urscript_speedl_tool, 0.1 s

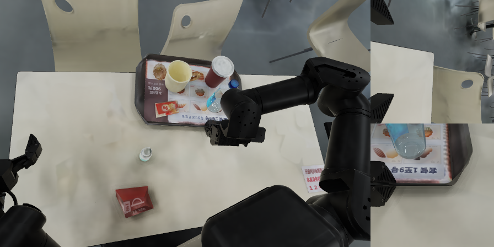R 304 832 264, 4 91 42, 2 42 -91, 3. L -308 740 166, -14 58 80, 98 -1 17, 108. Camera 859, 24 92 30, 97 -25 0

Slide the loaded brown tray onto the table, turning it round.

speedl(in_tool([0.158, 0.143, -0.056, 0.02, 0.11, 0.27]), a=5) # right
rq_move(255) # right
speedl(in_tool([0.000, 0.000, 0.000, 0.00, 0.00, 0.00]), a=5) # left
rq_move(0) # left
